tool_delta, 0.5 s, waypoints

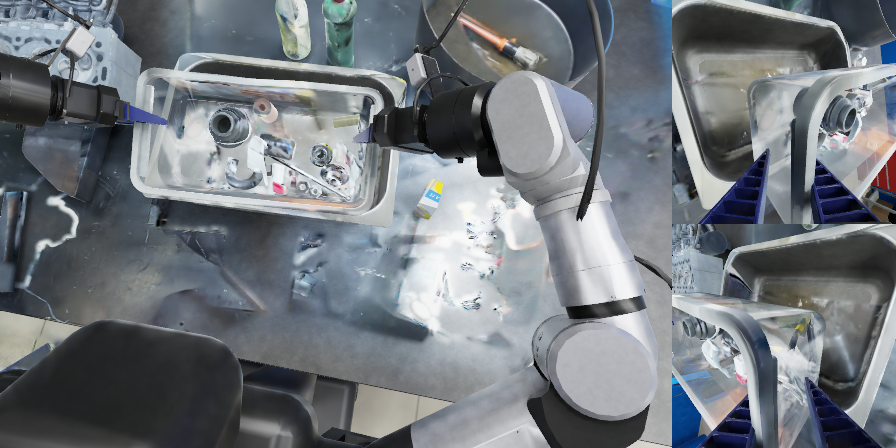R 42 606 293, -62 72 31, 78 61 14, 41. L -312 603 330, 66 72 21, 75 -60 -28, 35. Camera 874, -2 97 24, 100 2 0

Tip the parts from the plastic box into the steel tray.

R528502510501512488459 L520493504500513509465
